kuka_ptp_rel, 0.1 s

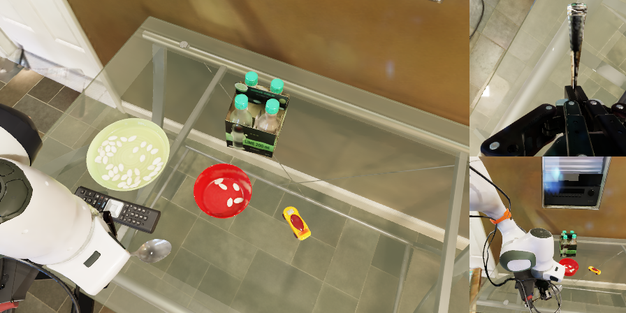R joints -5 9 -5 -151 -1 160 -14, 419 -81 37, -2 -1 -100, -7 100 -1, 5. Camera 639 -186 633, 3 45 -89, 100 -7 0

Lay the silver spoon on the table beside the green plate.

PTP_REL {A1 -0.04, A2 0.51, A3 0.04, A4 -0.01, A5 0.02, A6 0.55, A7 0.47}
GRIP(0.0)
